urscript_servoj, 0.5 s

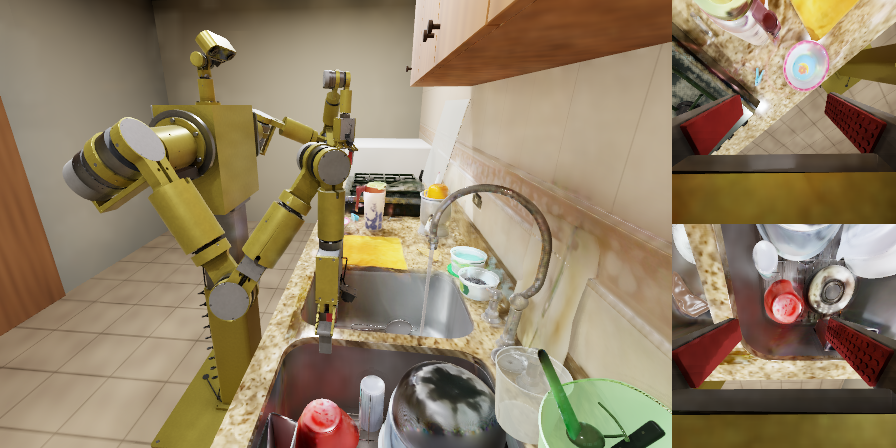R joints -58 83 -108 115 25 -143 -148, 406 -440 319, -2 0 -100, -1 -100 0, 83. L joints -153 -61 117 -115 -89 144 -31, 361 448 512, -4 0 -100, -67 -74 3, 83. Camera 475 -983 763, -9 93 -34, 100 10 0
servoj([-1.0186, 1.4551, -1.8763, 2.0126, 0.4283, -2.4988, -2.5828]) # right
rq_move(0) # right
servoj([-2.6752, -1.0672, 2.0481, -2.0143, -1.5456, 2.5063, -0.5474]) # left
rq_move(0) # left

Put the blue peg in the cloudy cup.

servoj([-1.0168, 1.4510, -1.8726, 2.0101, 0.4309, -2.4977, -2.5866]) # right
servoj([-2.5619, -1.0249, 2.0627, -2.0066, -1.4209, 2.4101, -0.3536]) # left
